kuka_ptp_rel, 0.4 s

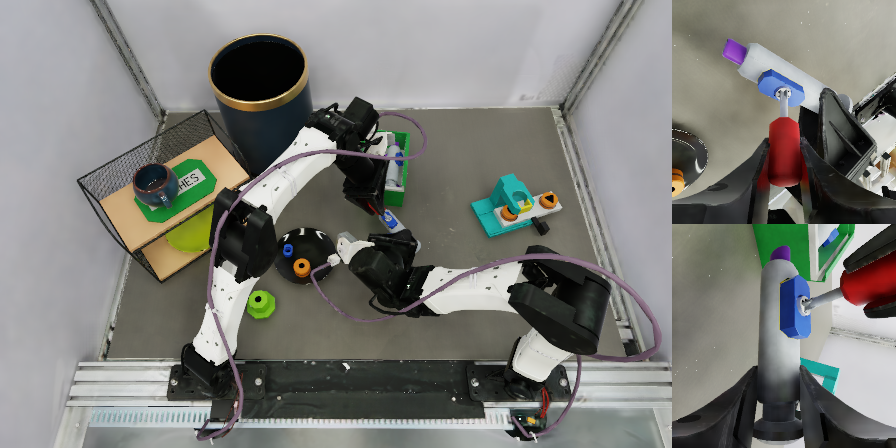R joints 62 95 43 7 54 -39, 286 -82 97, 90 0 -43, 42 -21 88, 32. L joints -36 128 124 -69 27 -17, 335 -28 149, -5 -52 -85, -36 -79 50, 22. Camera -157 31 965, 48 3 -87, 1 -100 -3

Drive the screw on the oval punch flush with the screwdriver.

R: PTP_REL {A1 0.00, A2 -0.11, A3 -0.02, A4 -0.35, A5 0.15, A6 -0.13}
R: GRIP(0.0)
L: PTP_REL {A1 -2.74, A2 -3.78, A3 -5.06, A4 2.16, A5 -0.60, A6 39.81}
L: GRIP(0.0)
